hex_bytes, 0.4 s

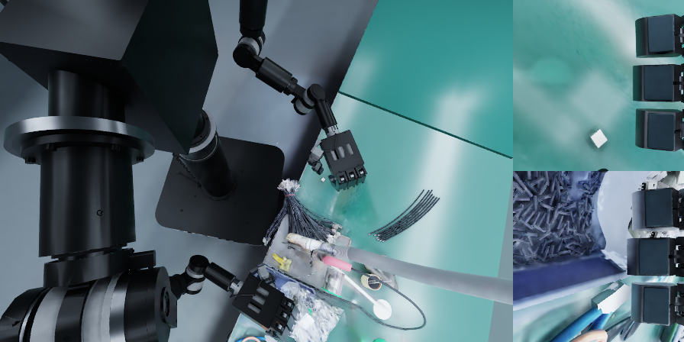R 70 899 -168, 8 94 -34, -38 34 86, 27, tips -113 -69 127, -99 -99 124, -75 -117 125, -52 -136 119. L 261 850 269, 2 99 12, 84 5 -55, 29, tips -112 68 129, -100 102 127, -77 121 127, -53 138 119. Base. Camera 920, 0 95 32, 100 0 0

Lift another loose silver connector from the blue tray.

7848147F982371F59BC57800800800800800800800800800800800800800800800800800800C05800800800800800800800800800800800800800800800
